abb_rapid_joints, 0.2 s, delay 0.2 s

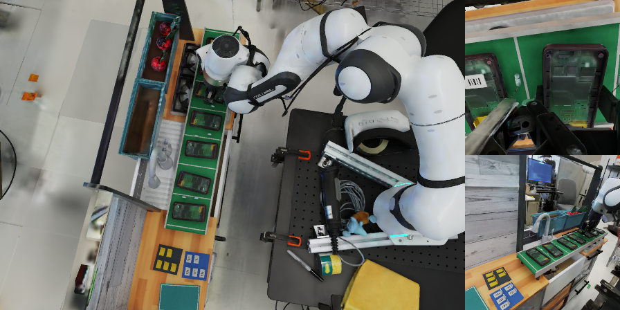R joints -48 60 22 -92 -36 156 -1, 630 -305 89, 17 -2 -99, 9 100 0, 59. Camera 455 201 1291, 5 -24 -97, -98 -19 0
MoveAbsJ [-48.4,59.7,22.2,-92.1,-35.9,156.0,-0.6], vmax, fine, tool0;
g_MoveTo 58.9;

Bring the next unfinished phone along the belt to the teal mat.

MoveAbsJ [-46.3,50.4,22.9,-103.3,-36.9,158.0,5.5], vmax, fine, tool0;
g_MoveTo 18.6;
